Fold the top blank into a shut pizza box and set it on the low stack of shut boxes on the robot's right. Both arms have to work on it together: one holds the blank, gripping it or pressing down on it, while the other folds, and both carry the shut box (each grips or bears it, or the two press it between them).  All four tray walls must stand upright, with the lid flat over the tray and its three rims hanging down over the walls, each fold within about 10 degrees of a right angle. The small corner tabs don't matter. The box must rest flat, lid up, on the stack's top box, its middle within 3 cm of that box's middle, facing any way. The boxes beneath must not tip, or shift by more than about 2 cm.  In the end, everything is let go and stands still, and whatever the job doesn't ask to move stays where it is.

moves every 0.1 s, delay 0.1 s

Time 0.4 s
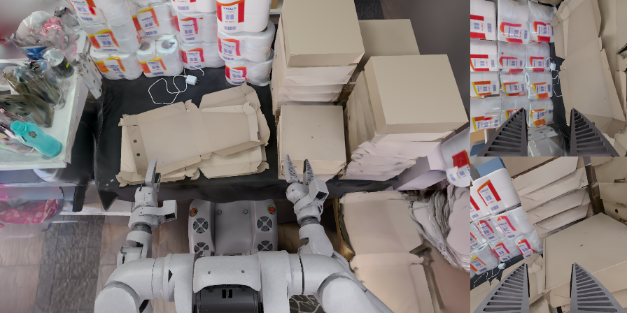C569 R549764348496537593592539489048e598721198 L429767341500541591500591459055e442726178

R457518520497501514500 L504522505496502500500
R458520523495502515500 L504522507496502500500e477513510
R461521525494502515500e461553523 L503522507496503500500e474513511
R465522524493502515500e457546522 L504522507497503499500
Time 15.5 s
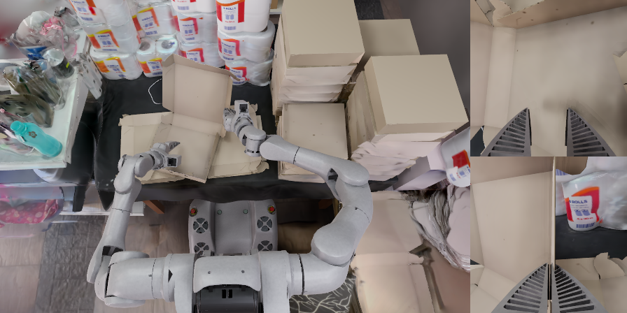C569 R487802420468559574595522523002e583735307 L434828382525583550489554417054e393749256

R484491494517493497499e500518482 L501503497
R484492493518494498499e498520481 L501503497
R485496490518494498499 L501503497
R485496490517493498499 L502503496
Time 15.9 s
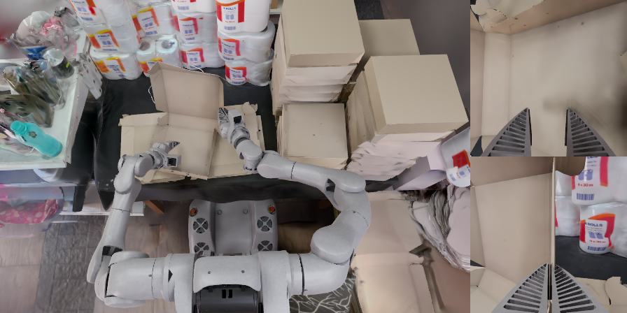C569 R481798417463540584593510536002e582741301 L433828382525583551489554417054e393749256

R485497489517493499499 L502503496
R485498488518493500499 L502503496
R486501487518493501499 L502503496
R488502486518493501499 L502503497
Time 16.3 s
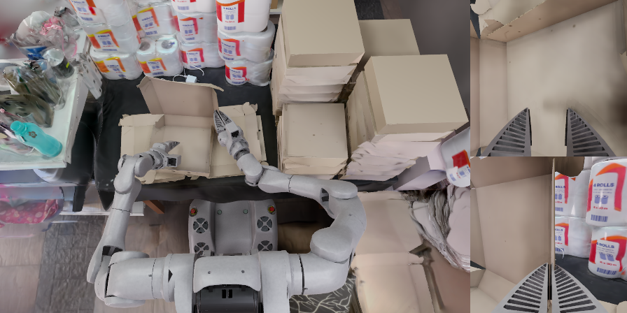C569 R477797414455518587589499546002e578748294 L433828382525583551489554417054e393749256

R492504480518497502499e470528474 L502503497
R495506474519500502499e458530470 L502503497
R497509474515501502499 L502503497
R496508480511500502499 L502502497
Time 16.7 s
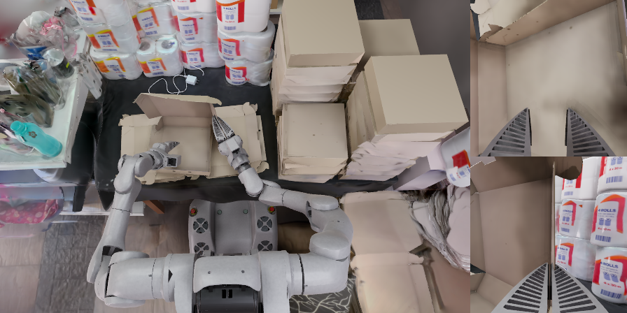C569 R476798406453494588588489546002e565757285 L433828382525583550489554417054e393749256

R496506485508500501499 L502502497
R495504487507500501499 L502501497
R495503490505499501499 L502501498
R495502491 L502501498
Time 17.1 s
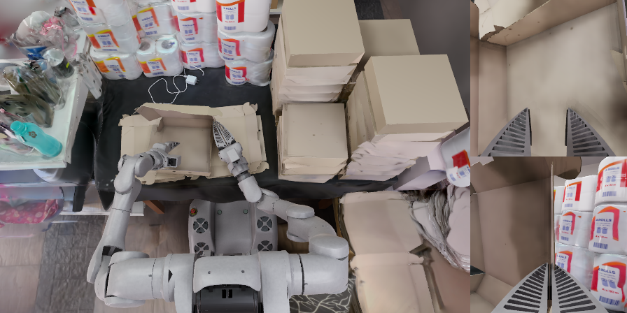C569 R477799403454485587589486544002e548760280 L433828382525583550489554417054e393749256

R496502494 L502501498
R496502496 L502501498
R496502496 L502501498
R496502496 L502501498
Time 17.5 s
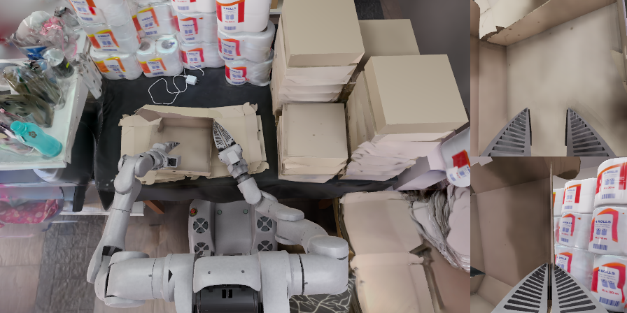C569 R477799402454484588589486544002e541760278 L433828382525583550489554417054e393749256

R496502497 L502501498
R497502497 L502501498
R497502497 L502501498
R497502497 L502501498
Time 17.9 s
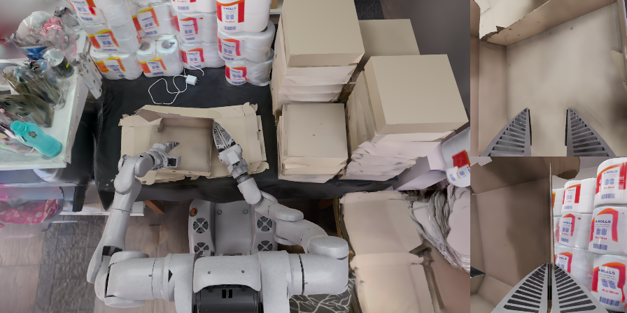C569 R477799402454484587589486544002e540760278 L433828382525583550489554417054e393749256

R497501498 L502501498
R497501498 L502501498
R497501498e504501500 L502501498
R497501498e504501500 L502501498
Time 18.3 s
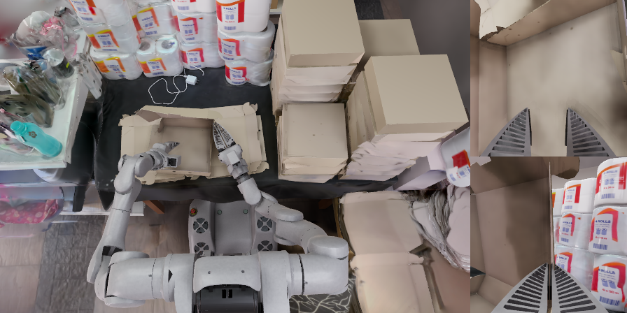C569 R476800402454484587589486544002e540760278 L433828382525583550489554417054e393749256

R497501499e505501500 L502501498
R497501499e505501500 L502501498
R497501498 L502501498
R498501498 L502501498
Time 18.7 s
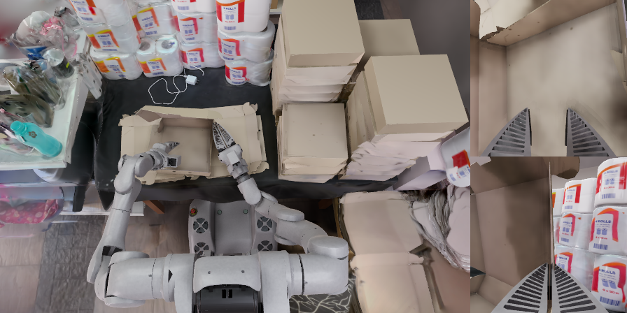C569 R476800402454484587589486544002e540760278 L433828382525583550489554417054e393749256

R497501499 L502501498
R497501499 L502501498
R497501498e504501500 L502501498
R497501498e505501500 L502501498
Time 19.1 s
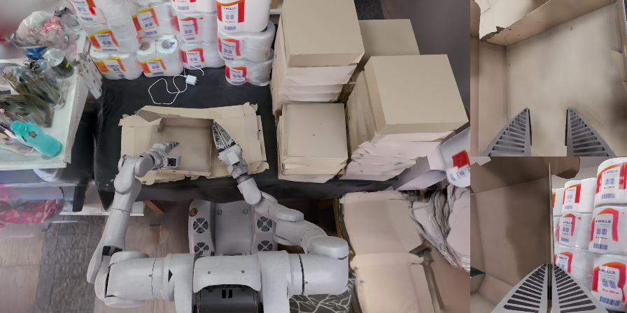C569 R476800402454484587589486544002e540760278 L433828382525583550489554417054e393749256

R498501498 L502501498
R498501498 L502501498
R498501499e504500501 L502501498
R498501499e505500501 L502501498
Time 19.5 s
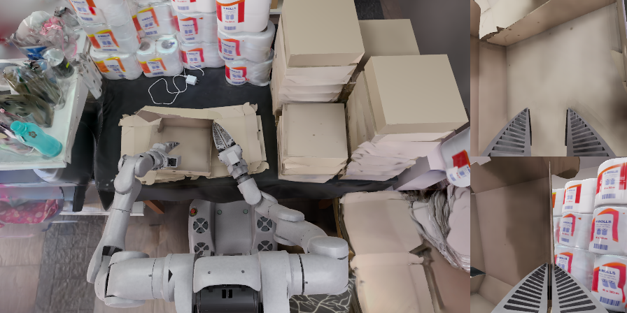C569 R476800401454484587589486544002e540760277 L433828382525583550489554417054e393749256

R498500500 L502501498
R498500500 L502501498
Re504500501 L502501498
Re505501501 L502501498
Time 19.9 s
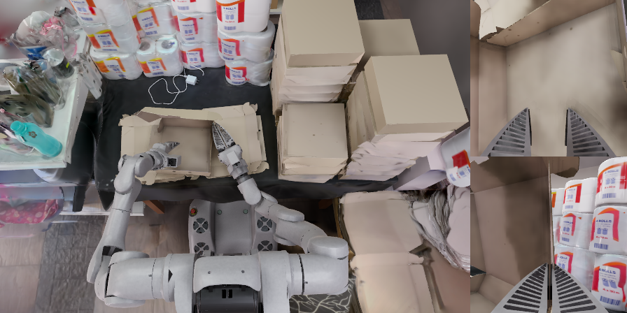C569 R476800401454484587589486544002e540760277 L433828382525583550489554417054e393749256

Re506501501 L502501498
Re506501501 L502501498
L497495494501503500500
L492489489503506500500
R502499501 L485482486504509500500
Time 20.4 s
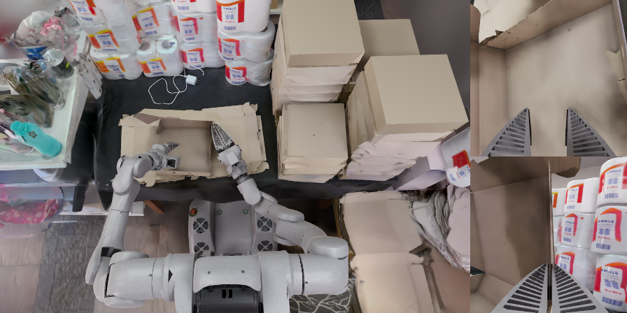C569 R475800401453484587588486546002e540760277 L432827379527582550486555418055e390747253

R504499502 L483478484505510500500
R504499504499497500499 L469480481507513500500
R506499507499494501499 L457484478508516500500e468461483
R510499509499497500499 L447492477507517501500e471459494
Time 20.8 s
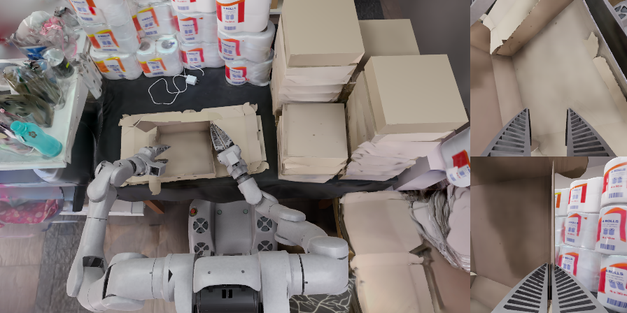C569 R474800401448485584585487550002e541760278 L420818373537577553473563427055e382737247

R507498506 L445495478507518501500
R505497504 L454508493507517500500
R504498504 L463520508508517500500
R504499504e492499501 L484512517506509499500
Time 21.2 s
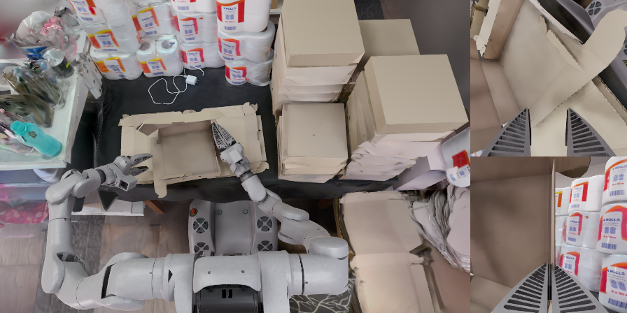C569 R476800402448485584585487551002e543761278 L402825366548573548455568442055e375727252

R503498503e489498500 L501500521504502498500
R500506496 L513501514
R498506495e497499501 L518502507e501501501
R498501498e497498504 L520500505e500501496
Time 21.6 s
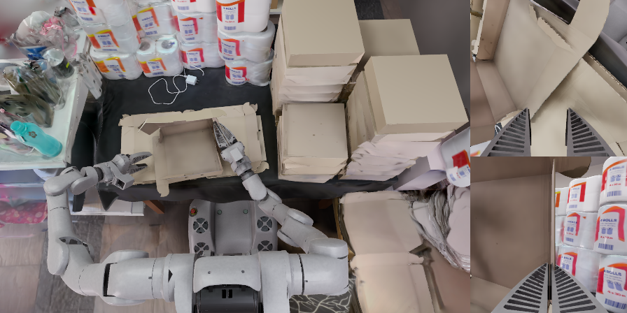C569 R477799403448485584585486550002e541761278 L405827371551571549455570445055e376728260

Re498498504 L518497504
Re498498504 L520492504
Re498498505 L522489503
Re498498505 L521485503
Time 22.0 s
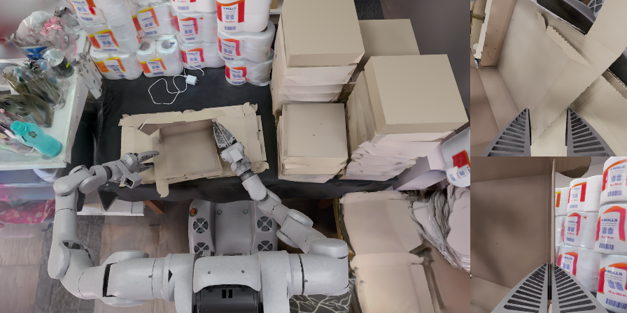C569 R477800403449485585586487550002e541761277 L412825372550571549455570445055e376729258

R498500499e498498505 L522482503
Re498498505 L521485503
Re498498505 L521489503
Re498498505 L510493502
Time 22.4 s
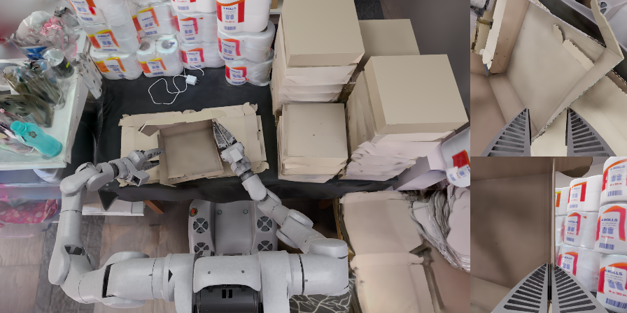C569 R476800403448485584585486550002e540761277 L420820372550571549455570445055e377730255

Re498498505 L500495502
Re499498505 L497496502
Re499498505 L500496502
Re499498506 L501496502
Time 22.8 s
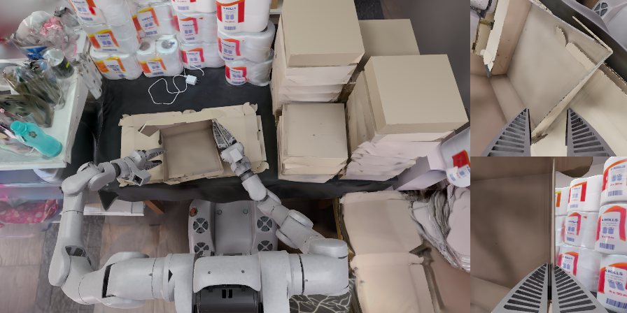C569 R476800402448485584585486550002e540761277 L420820372550571549455570444055e377730254

Re499498506 L501496502
Re499498506 L501496502
Re500498506 L502496502
Re500498506 L501497502
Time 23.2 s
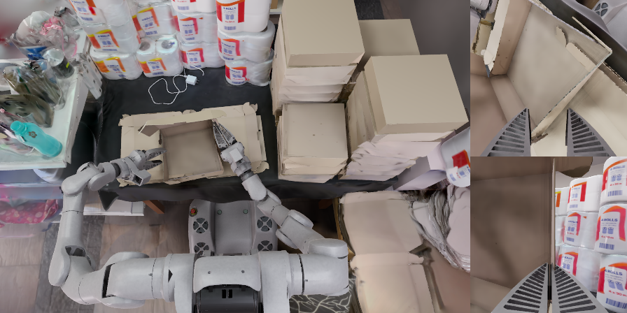C569 R476800402448485584585486551002e540761277 L420820373550571550455570445055e377730254

R502499501e500498506 L501497502
R503499502e500498506 L501498501
Re499498506
Re500498506
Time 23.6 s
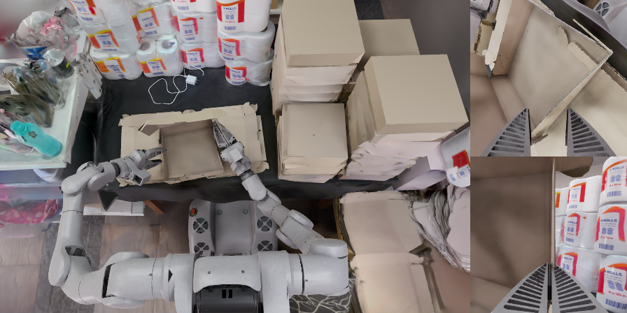C569 R477800403448485584586487550002e540761277 L420819373550571550455571445055e377730254

Re500498506
R502498502e500497506
R502498502e500497506
Re499498506
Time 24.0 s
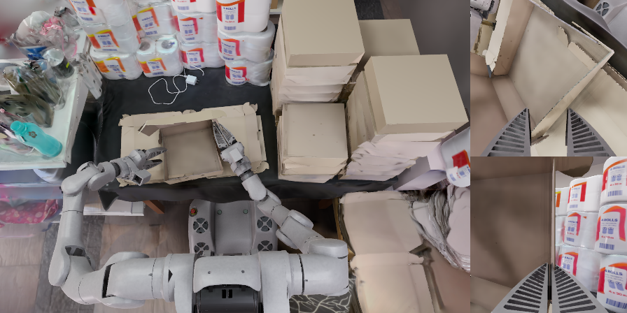C569 R477799403449485584586487550002e540761277 L420819373550571550455571445055e377730254

R499502499e499498506
Re499498506
Re500498506
R501497502e500498506
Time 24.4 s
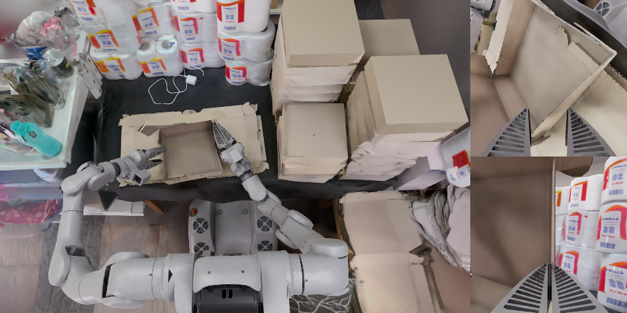C569 R476800402448486584585486551002e540761277 L420819373550571550455571445055e377730254

R502498502
Re500498505
R499502498e500498505
R499502499e500498505
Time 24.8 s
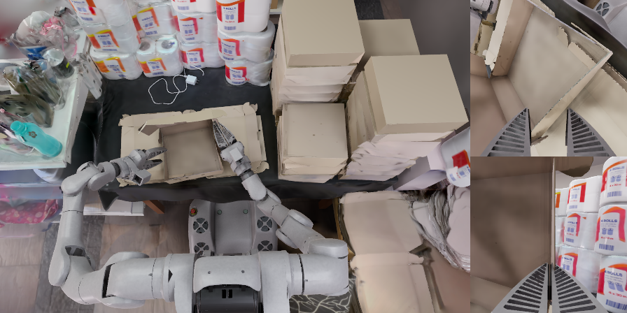C569 R476799403448485584585487550002e540760277 L420819373550571550455571445055e377730254

Re499498506
Re499498506
R499498500e499498506
R501498501e499498506
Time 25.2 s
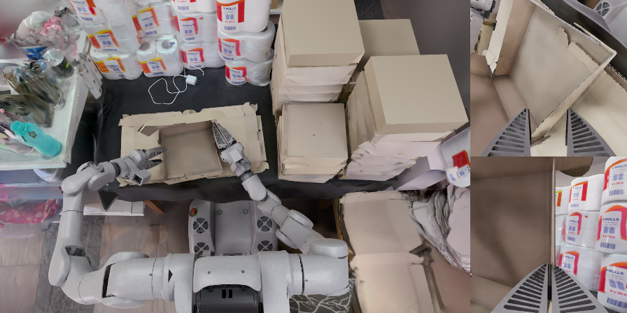C569 R476800402448486584585486551002e540761277 L420819373550571550455571445055e377730254

R501498501e499498506
Re500498505
Re500498505
Re500498505
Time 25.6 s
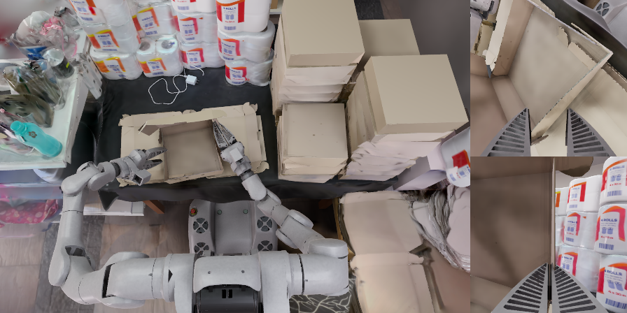C569 R476799403448485584586487550002e540760277 L420819373550571550455571445055e377730254

Re500498505
Re500498505
Re500498506
Re500498506
Re500498506
Re493497504 L493498497498497497500
Re491496505 L486496493496495494500
R496503496 L477499488493493493500
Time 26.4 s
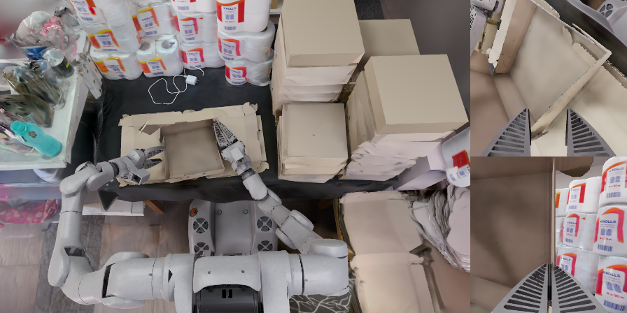C569 R478799404449485585586487549002e539760277 L418817372552569551461572442055e376729253

R495502497e498498504 L474498486492491491500
R499502499e499498505 L467488486490488488500
L463480485488485485500
R499498500 L467471492487484484500
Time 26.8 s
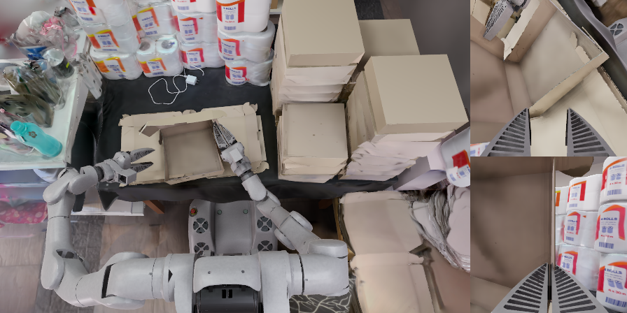C569 R477800403449486585586487550002e538760277 L407810368556564552486569429055e374725251

R498499499 L473467497486484484500
R497501498 L482462505487484484500
R498501498 L490462509487484484500
L496462511486485484500
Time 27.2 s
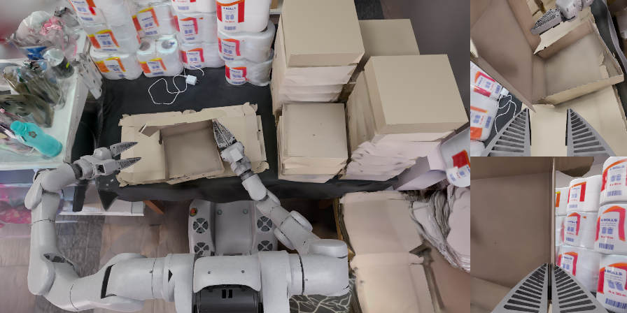C569 R476799403448485584586487550002e537760277 L400792371560558555521555419055e371718248

Re501499504 L499462513486485484500
R501502500e500498505 L507465518486484484500
Re500498505 L514470521486484483500e495484501
Re501498505 L517490519492491490500e497489509
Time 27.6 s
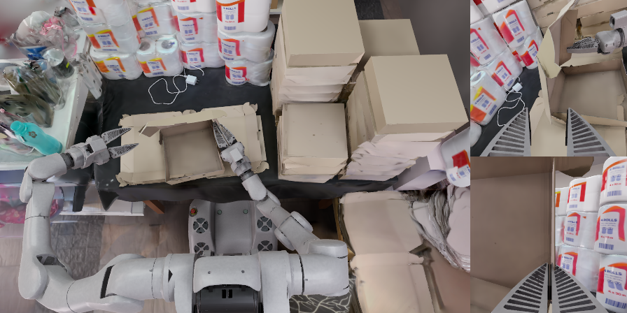C569 R476800402448486584585486551002e537760277 L402775379562552559551531420055e370714248

R503498503e501498506 L515512515497498499500
R503498503e501498506 L512511515
R502498502 L506505515
L503503512
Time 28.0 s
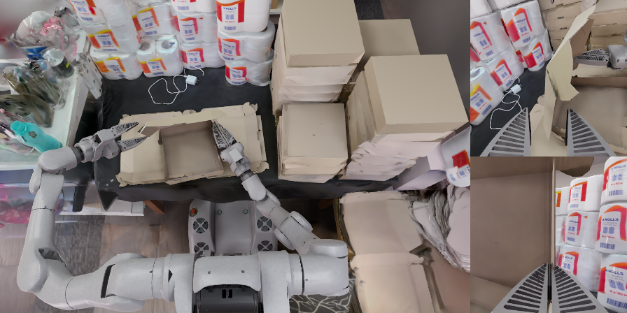C569 R476800403448485584585486550002e537760277 L408779384562553558552528419055e370713252

Re501498505 L502504509
Re500498505 L500504507
R497502498e500498504 L499503505
R497501498e501499504 L498502503
